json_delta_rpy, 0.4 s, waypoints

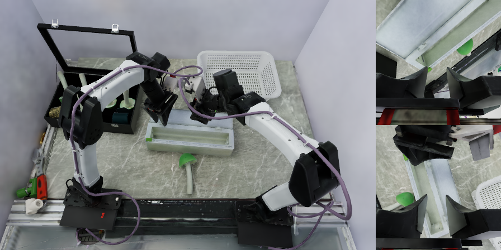R 287 -30 202, 27 74 -61, 96 -28 8, 41. L 276 91 146, -12 -36 -93, -50 -78 37, 44. Camera -191 -28 939, 50 2 -87, 8 -100 2

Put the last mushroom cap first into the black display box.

{"right": {"position": {"x": 35.7, "y": -149.7, "z": -19.2}, "rotation": {"roll": -7.9, "pitch": 7.5, "yaw": -28.0}, "grip": 0.47}, "left": {"position": {"x": -30.9, "y": -24.9, "z": 4.1}, "rotation": {"roll": 7.2, "pitch": -6.1, "yaw": -30.5}, "grip": 0.50}}
